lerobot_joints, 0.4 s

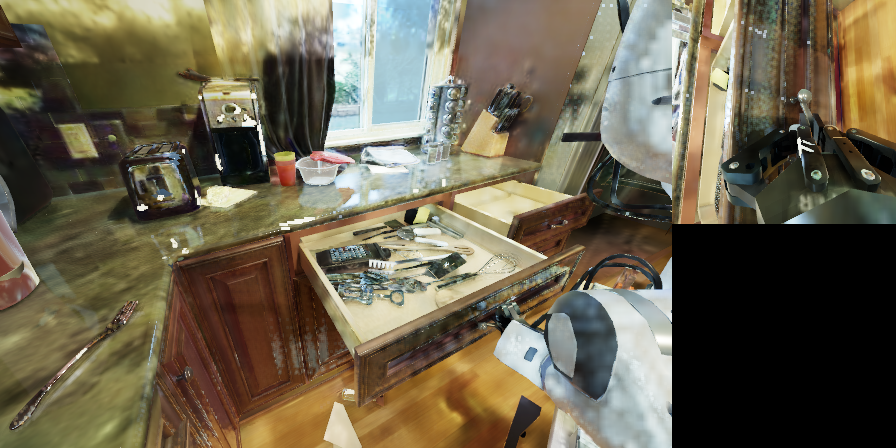R joints 43 24 20 -157 -67 111 75, 223 92 -122, 51 -71 -48, -54 17 -82, 11. Camera 205 602 336, 62 -62 -48, -72 -70 -3
{"j1.pos": 43.0, "j2.pos": 24.3, "j3.pos": 19.5, "j4.pos": -157.4, "j5.pos": -67.0, "j6.pos": 110.6, "j7.pos": 74.7, "grip.pos": 12}

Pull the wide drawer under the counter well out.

{"j1.pos": 44.2, "j2.pos": 24.0, "j3.pos": 21.5, "j4.pos": -157.7, "j5.pos": -64.2, "j6.pos": 111.2, "j7.pos": 76.2, "grip.pos": 1}
